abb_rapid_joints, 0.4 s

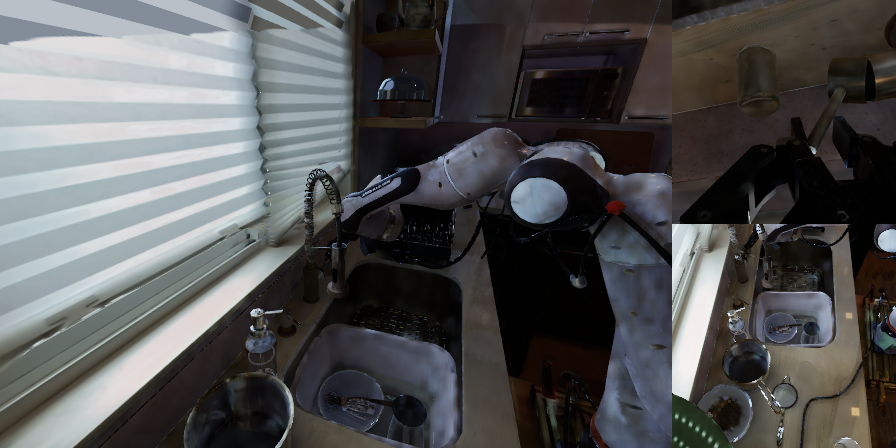R joints -5 24 -17 -105 38 161 -41, 719 -282 371, 57 -11 -81, 19 98 0, 29. Camera 322 528 836, 40 -84 -37, -90 -43 0
MoveAbsJ [-5.2,23.7,-17.0,-105.1,37.9,161.4,-41.0], vmax, fine, tool0;
g_MoveTo 28.6;

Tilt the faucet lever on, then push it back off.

MoveAbsJ [-1.8,21.8,-18.6,-107.6,36.7,162.5,-38.5], vmax, fine, tool0;
g_MoveTo 28.3;
